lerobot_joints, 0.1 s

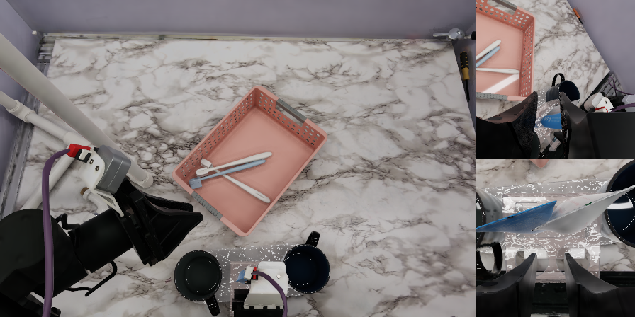R joints 85 89 59 -54 45 82, 113 -33 95, 70 2 -72, 2 -100 -1, 30. L joints -32 54 51 -12 19 -32, 237 76 287, 60 -76 -26, -54 -62 57, 24. Camera 148 0 756, 34 1 -94, 2 -100 0
{"right_j1.pos": 84.9, "right_j2.pos": 89.3, "right_j3.pos": 59.5, "right_j4.pos": -54.1, "right_j5.pos": 45.1, "right_j6.pos": 82.5, "right_grip.pos": 35, "left_j1.pos": -32.1, "left_j2.pos": 53.6, "left_j3.pos": 50.7, "left_j4.pos": -12.1, "left_j5.pos": 18.9, "left_j6.pos": -31.8, "left_grip.pos": 28}

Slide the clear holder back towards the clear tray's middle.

{"right_j1.pos": 84.5, "right_j2.pos": 89.6, "right_j3.pos": 58.4, "right_j4.pos": -52.7, "right_j5.pos": 44.5, "right_j6.pos": 82.3, "right_grip.pos": 34, "left_j1.pos": -32.1, "left_j2.pos": 53.6, "left_j3.pos": 50.7, "left_j4.pos": -12.1, "left_j5.pos": 18.9, "left_j6.pos": -31.8, "left_grip.pos": 28}
